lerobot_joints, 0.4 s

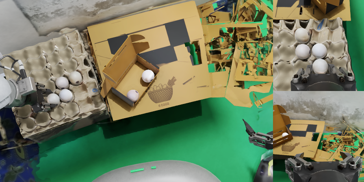R joints -111 78 72 136 15 -36 -41, 298 -336 381, 78 21 -60, 25 -97 -1, 97. L joints -24 -32 96 -84 -42 12 35, 456 273 206, 10 -35 -93, -98 -19 -3, 39. Camera 153 32 1382, 25 -3 -97, -12 -99 0
{"right_j1.pos": -110.7, "right_j2.pos": 77.9, "right_j3.pos": 72.3, "right_j4.pos": 136.0, "right_j5.pos": 15.0, "right_j6.pos": -35.7, "right_j7.pos": -41.4, "right_grip.pos": 100, "left_j1.pos": -24.4, "left_j2.pos": -31.6, "left_j3.pos": 96.0, "left_j4.pos": -84.0, "left_j5.pos": -41.9, "left_j6.pos": 11.7, "left_j7.pos": 35.5, "left_grip.pos": 40}

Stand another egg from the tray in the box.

{"right_j1.pos": -110.7, "right_j2.pos": 77.9, "right_j3.pos": 72.3, "right_j4.pos": 136.0, "right_j5.pos": 15.0, "right_j6.pos": -35.7, "right_j7.pos": -41.4, "right_grip.pos": 100, "left_j1.pos": -24.3, "left_j2.pos": -31.4, "left_j3.pos": 96.0, "left_j4.pos": -84.0, "left_j5.pos": -42.2, "left_j6.pos": 11.7, "left_j7.pos": 35.3, "left_grip.pos": 33}
